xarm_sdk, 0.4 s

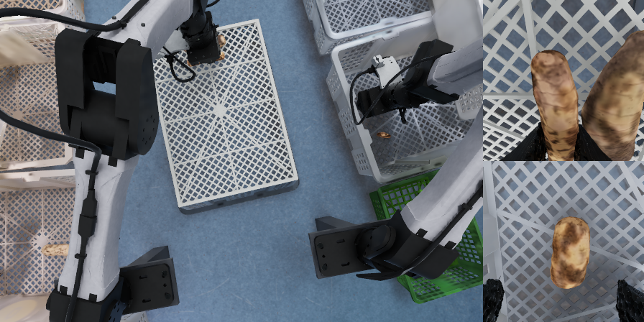R 309 -408 77, 18 4 -98, 13 -99 -1, 78. L 458 0 182, -5 -12 -99, 100 1 -5, 20. Camera 143 -17 862, 9 -2 -100, -17 -98 1
right.set_servo_cartesian([309.0, -407.8, 77.4, -179.3, -10.4, 7.4])
right.set_gripper_position(702)
left.set_servo_cartesian([458.4, 0.2, 182.3, -177.1, 7.0, 91.1])
left.set_gripper_position(185)

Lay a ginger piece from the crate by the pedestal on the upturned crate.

right.set_servo_cartesian([310.8, -416.5, 77.5, -180.0, -11.0, 5.6])
right.set_gripper_position(708)
left.set_servo_cartesian([444.3, -2.1, 171.1, -174.5, 5.9, 90.6])
left.set_gripper_position(0)
